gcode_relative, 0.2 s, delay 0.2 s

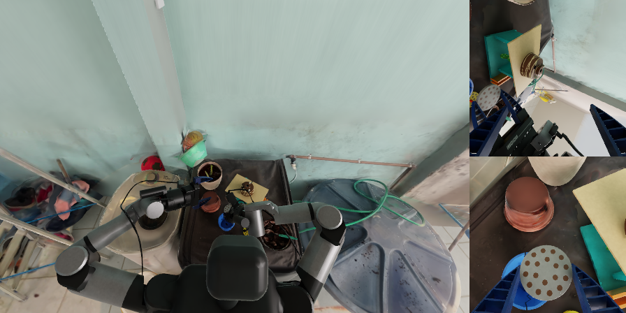R 390 2 133, 51 36 -79, 58 -81 1, 61. L 430 103 278, 53 -77 -36, 47 -10 88, 101. Camera -51 -15 1063, 67 0 -75, 2 -100 1

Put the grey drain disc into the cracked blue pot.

T1 G91 G1 X-3.1 Y2.5 Z-9.0 A0.0 B-0.1 C0.0 S20.7
T2 G91 G1 X0.0 Y0.0 Z0.0 A0.0 B0.0 C0.0 S102.0
